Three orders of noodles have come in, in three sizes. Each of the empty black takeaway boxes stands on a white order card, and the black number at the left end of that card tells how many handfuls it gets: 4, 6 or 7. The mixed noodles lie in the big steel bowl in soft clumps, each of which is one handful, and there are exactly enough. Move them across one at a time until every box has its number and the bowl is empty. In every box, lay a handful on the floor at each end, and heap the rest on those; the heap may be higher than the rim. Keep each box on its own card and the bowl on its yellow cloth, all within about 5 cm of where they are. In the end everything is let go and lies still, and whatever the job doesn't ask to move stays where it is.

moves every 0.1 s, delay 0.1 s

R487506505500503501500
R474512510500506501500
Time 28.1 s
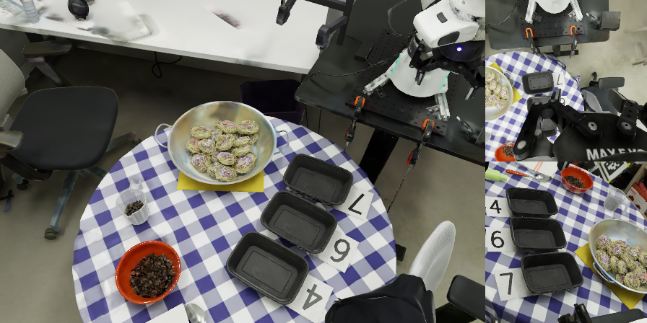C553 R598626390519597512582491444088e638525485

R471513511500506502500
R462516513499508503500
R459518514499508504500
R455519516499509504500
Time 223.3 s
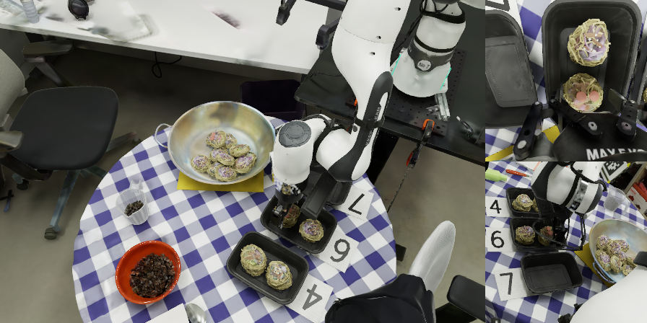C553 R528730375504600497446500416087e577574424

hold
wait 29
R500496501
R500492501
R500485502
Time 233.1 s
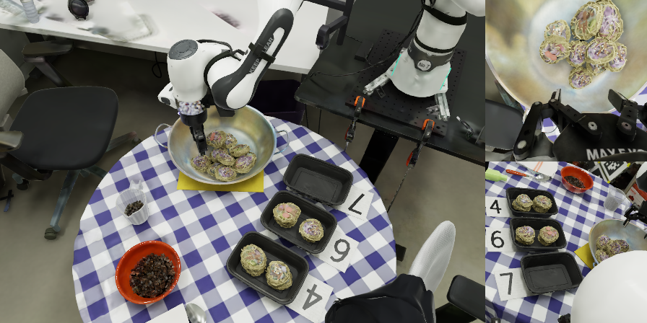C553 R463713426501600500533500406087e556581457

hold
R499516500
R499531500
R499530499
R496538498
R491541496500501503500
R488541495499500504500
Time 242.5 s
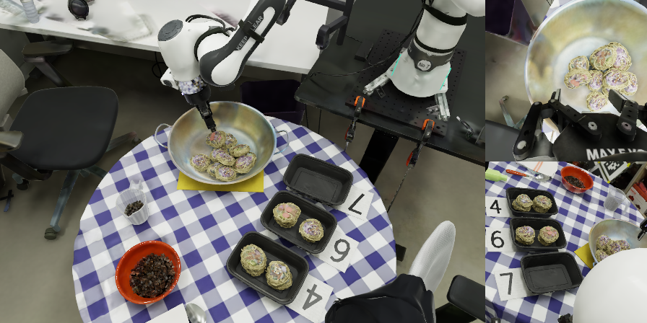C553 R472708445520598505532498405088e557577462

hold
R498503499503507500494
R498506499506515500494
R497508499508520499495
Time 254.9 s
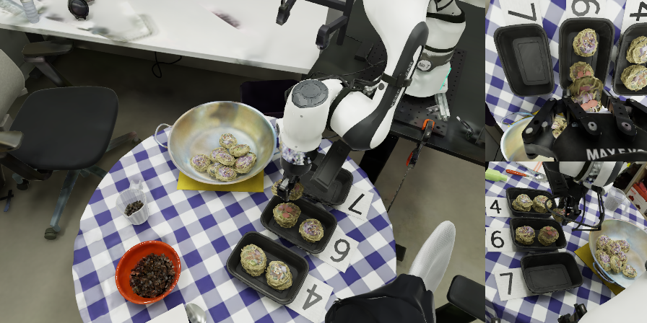C553 R529703378500600499447499415055e590553428

R532507475496502501490
R534512472496502502490
R528513477497502501490
R524523481497503501490
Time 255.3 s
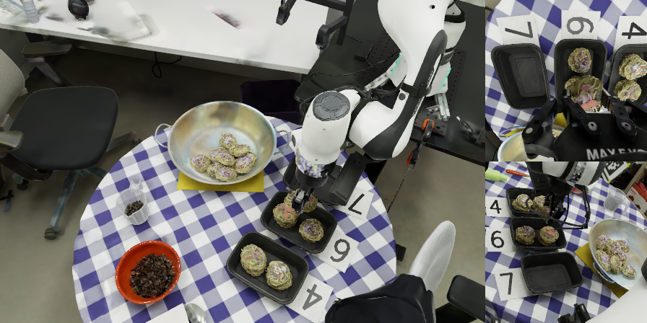C553 R537705370498600498448497415055e593554425

R519530484497503501490
R515534486497503501490
R510528489498503500490
R506526491498503500490
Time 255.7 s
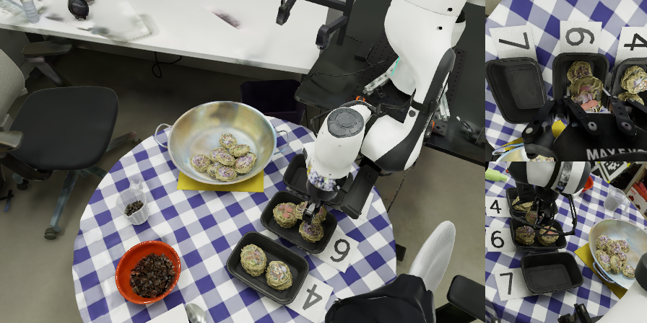C553 R543713366497600498448497415055e594559419

R502522493498503500490
R501519494497503500490
R501516495497503500490
R502514495497502500490
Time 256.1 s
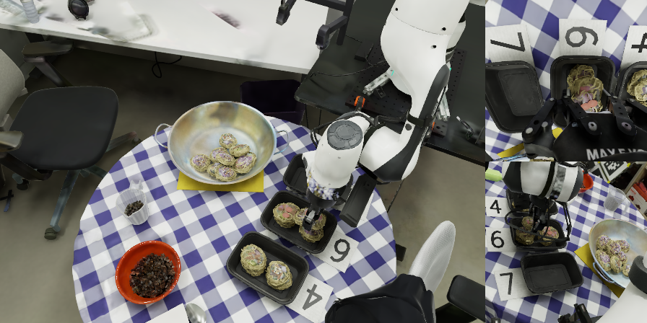C553 R543719365497600498448497415055e592563417

R502512496497502500490
R502511496497502500490
R502509496497502499490
R502506496497502499490
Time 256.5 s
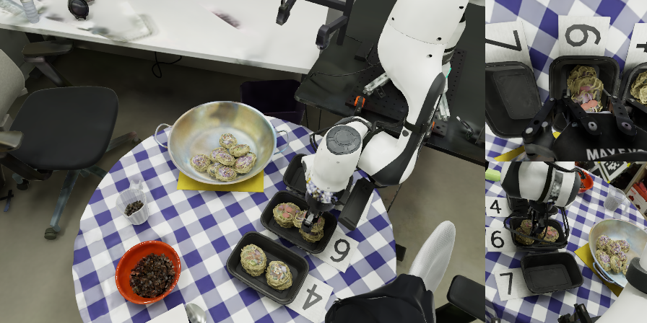C553 R543723366497600498448497415055e592566415

R502503495497502499490
R502503496497502499490
R502504496497502499490
R503505497497502499490
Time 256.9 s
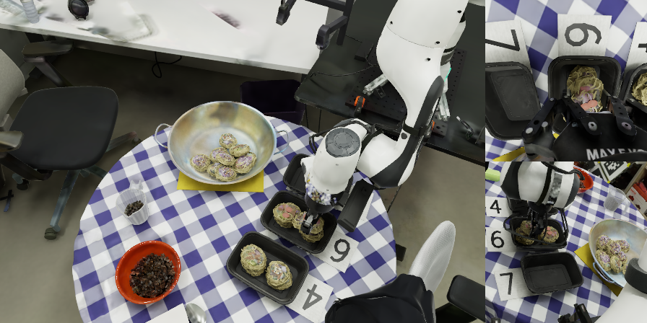C553 R543724365497600498448497415055e591567415

R503506497497502499490
R503505496497502499490
R503503496497503499490
R503503497497503499526
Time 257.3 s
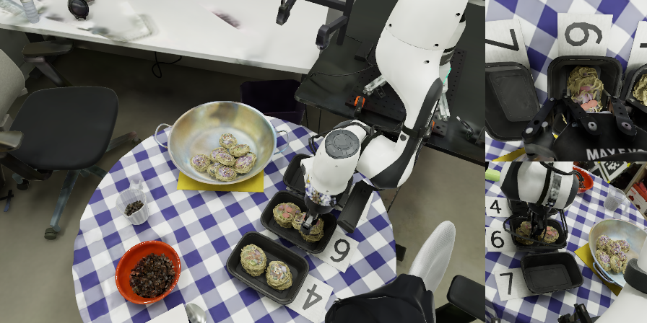C553 R543724365497600498448497415055e591568414

R503502497497502499526
R503502497497502499526
R503502498497502499520
R502501499498501500510
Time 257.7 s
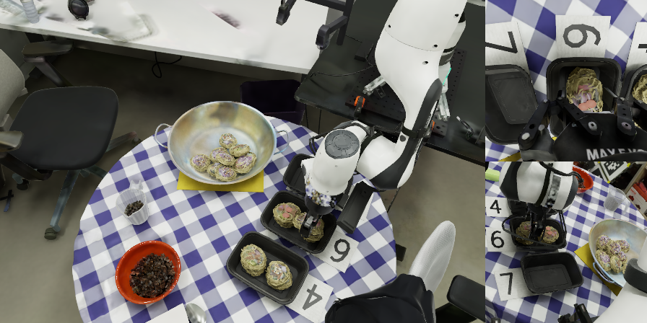C553 R543725365497600497446496416075e591568414

hold
R501499501
R502499502
R502499502
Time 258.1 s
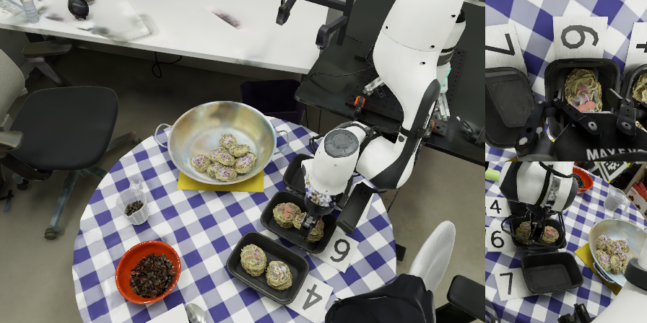C553 R543725364497600495446494416081e590569415

R502499502
R501498502
R501498501
R500498501
R500498501
R500498500
R500498500
R500498500
R500498500
R500498500
hold
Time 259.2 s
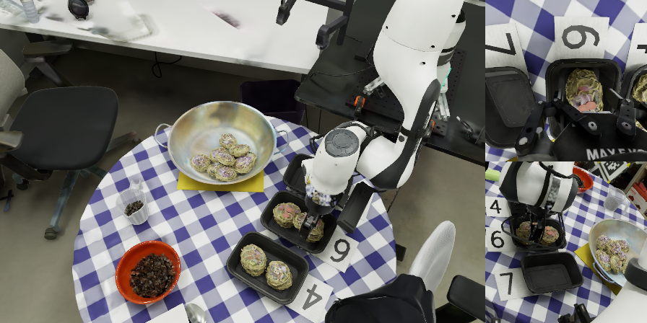C553 R543725364497600495446494416081e590568415

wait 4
R501496501
R501492502
R502485502
R502480503
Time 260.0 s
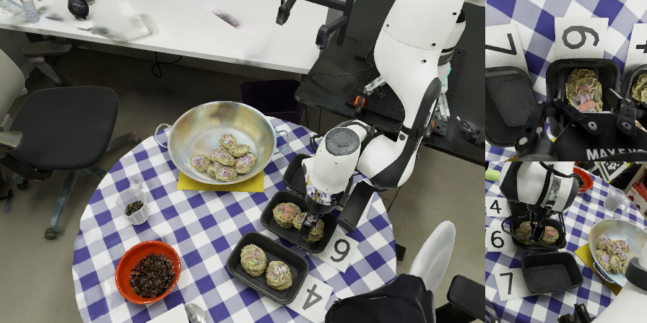C553 R543724364497600495446494416081e590567416

R501467505501501499500
R501456507
R491449522502506498500
R482447536502509498500
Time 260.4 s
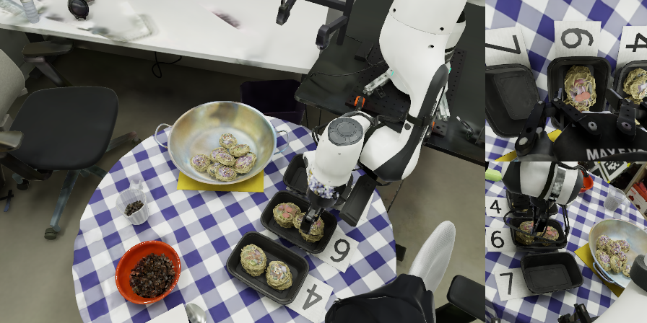C553 R543716365496600494445493417081e592561418

R476460546502511498500
R475475549502511497500
R476488548502510497500
R483497535502507497500
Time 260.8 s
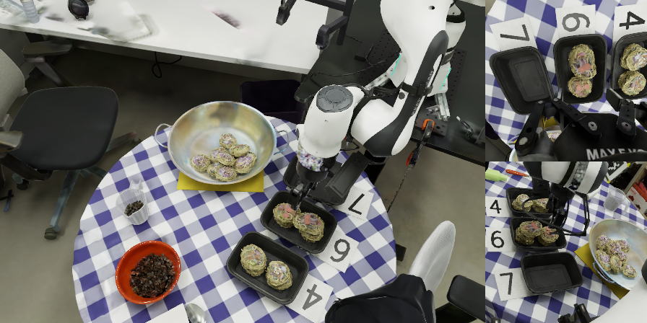C553 R534704378496600495436494424081e593552426

R482502532501506497500
R481503531501507497500
R476504535501508497500
R480503528501506498500
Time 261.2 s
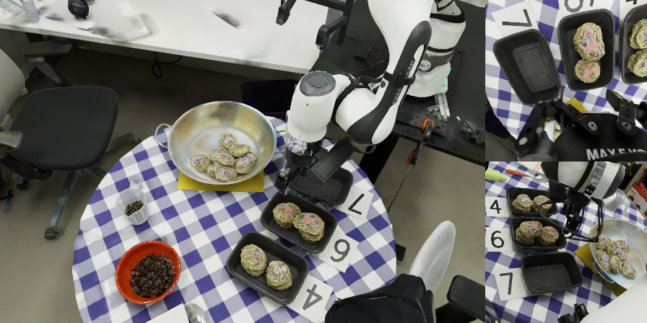C553 R529704386496600496431495428081e591551430

R478504530501506498500
R478506531501507498500
R474507535501508497500
R479507528501506498500
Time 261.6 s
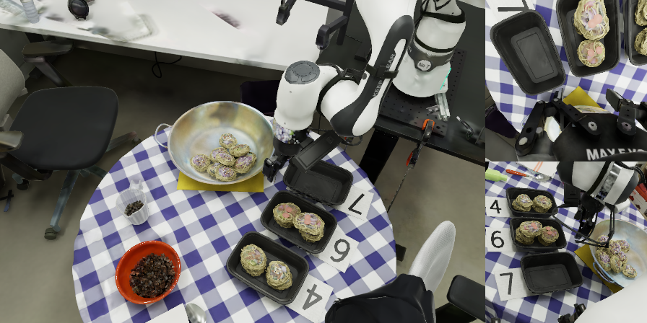C553 R522705397496600497425495434081e587551433

R477508530501506498500
R475510530501507497500
R471511534501508497500
R475510527501506497500
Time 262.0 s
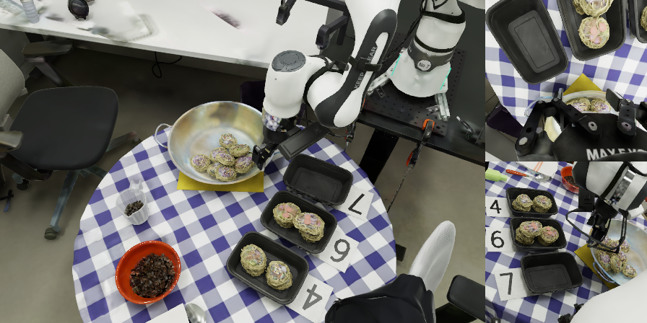C553 R517705405497600497421496439081e584551436

R472511527501506498500
R471512528501507498500
R468513532501508497500
R473512525501506497500
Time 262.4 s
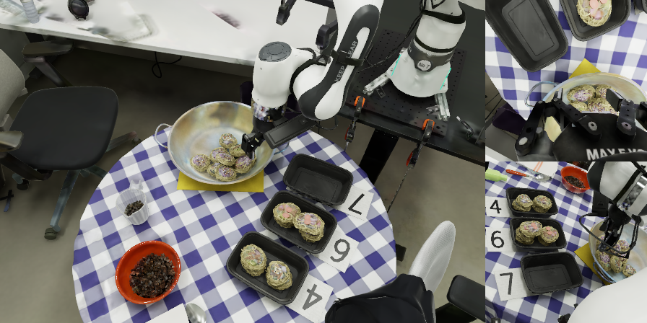C553 R509706416497600498416496445081e581553439

R471512527500506497500
R469512528500507498500
R466513533500508498500
R472512526501506498500
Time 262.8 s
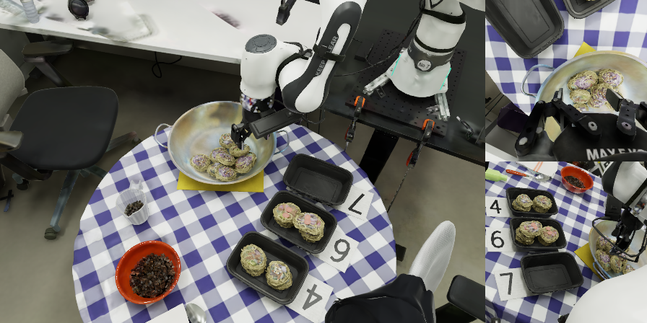C553 R502707425497600499412497452081e577555442

R471512527501506497500
R470513528501506497500
R468513530500507497500
R471513526500506498500
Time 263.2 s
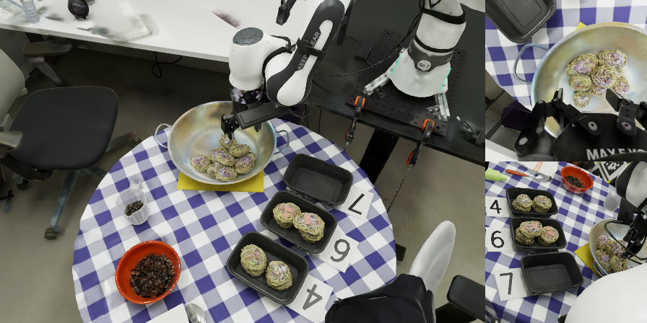C553 R497708433498600499410498457081e574557444

R473513525500505498500
R476512521500505498500
R479511517500504497500
R481511515500503497500
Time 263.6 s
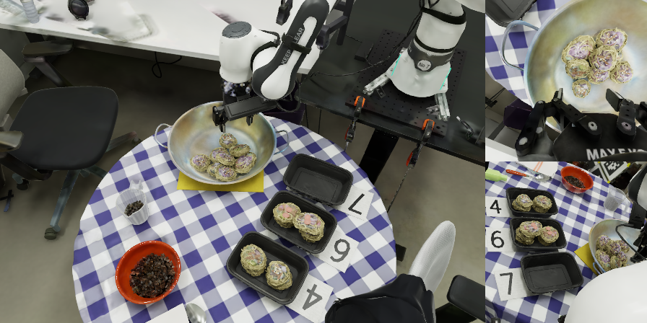C553 R491709441498600499407498462081e570560447

R482510513500503498500
R484510511500502498500
R486510510500502498500
R487509509500502498500
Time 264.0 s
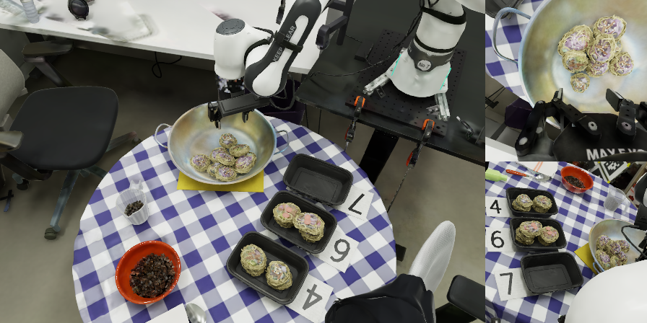C553 R487710445498600499406498466081e569561449

R487509509500502498500
R487509509501502497500
R489509507
R490509505
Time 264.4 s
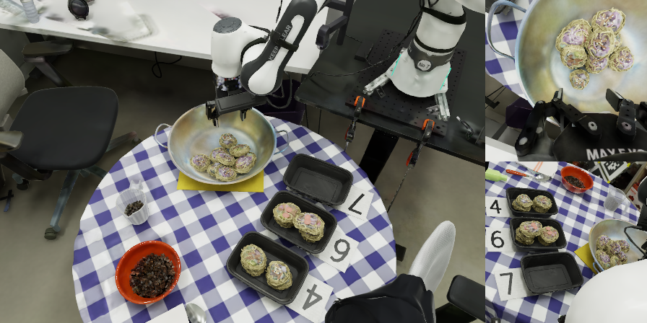C553 R486710447499600500406499467081e568562449

R492509503
R493508502
R494508502
R494507502
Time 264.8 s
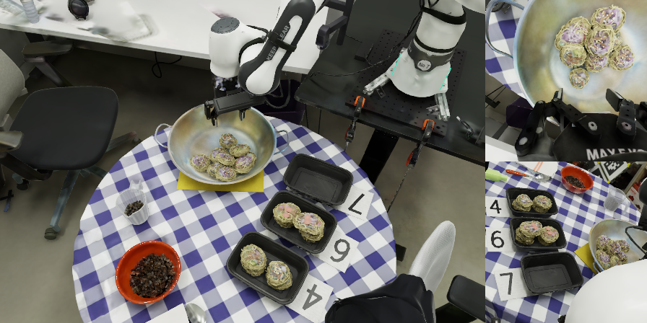C553 R485711447499600500406499467081e567563449

R494507502
R495505502
R497503501
hold
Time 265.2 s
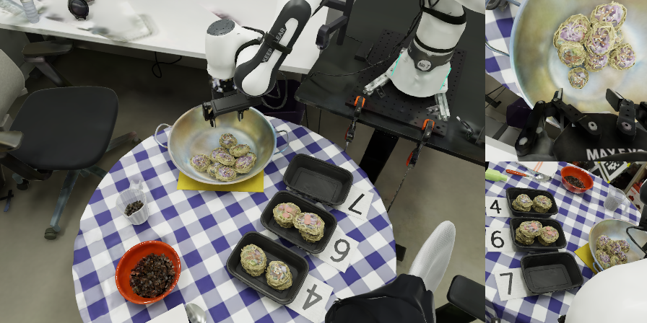C553 R484712448501600500405501467081e566565449

hold
R501498499
R501498500
R502498500
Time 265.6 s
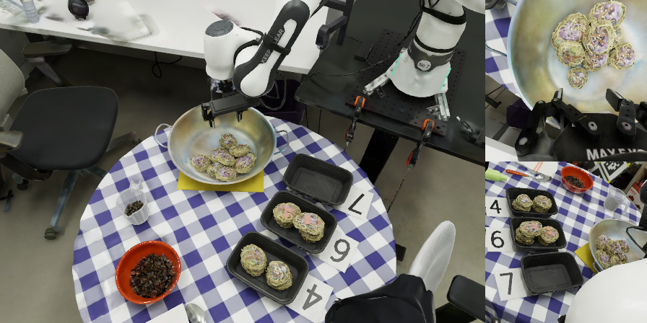C553 R483713448501600500405501468081e566566449

R502498500
R502498500
R502498500
R502498500
R502498500
R502498499
R502498499
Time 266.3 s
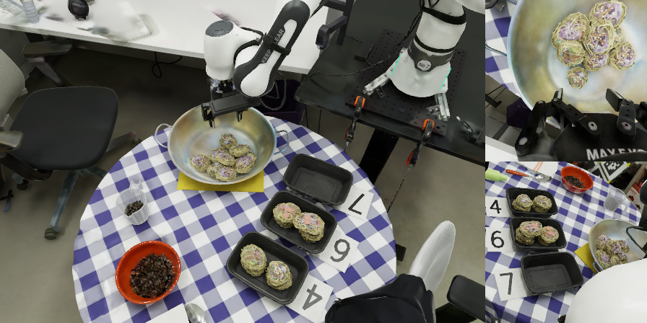C553 R483713448501600500405501468081e566566449

R502498499
R502499499
R502499499
R502499500
R502500500
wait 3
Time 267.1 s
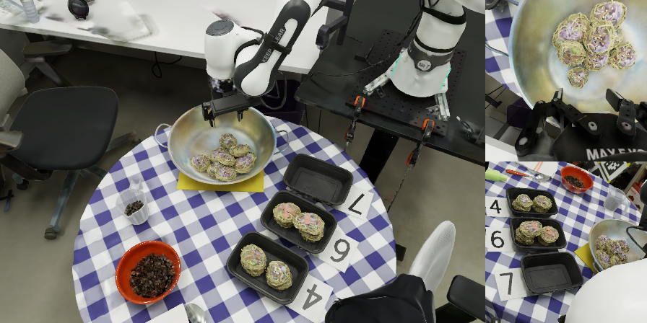C553 R484713448501600500405501468081e566566449

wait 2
R500515500
R501530500
R500531501
R497540502
R492545503499500503500
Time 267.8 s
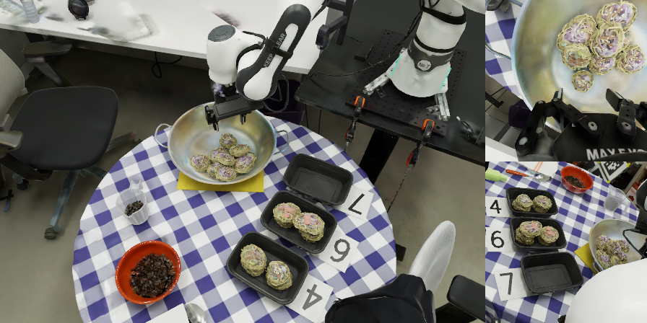C553 R487718448503600501406503467081e564568448

R488546502498500504500
R486545502498501504500
R485540501498500503500
R484535501498500503500
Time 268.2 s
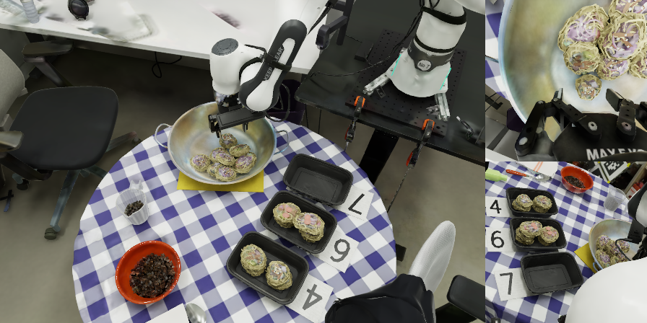C553 R488728448503600501406503467081e561574448

R484528500498500504500
R485525500498500504500
R486520500498500504500
R487517500498500503500
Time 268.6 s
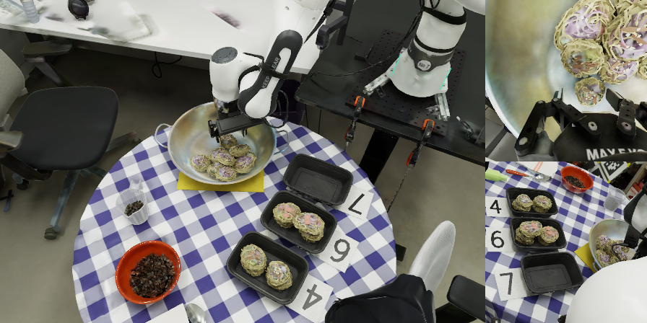C553 R488732448503600501405503467081e560579448

R487514500498500503500
R488512500498500503500
R488511501498500503500
R489511501498500503500
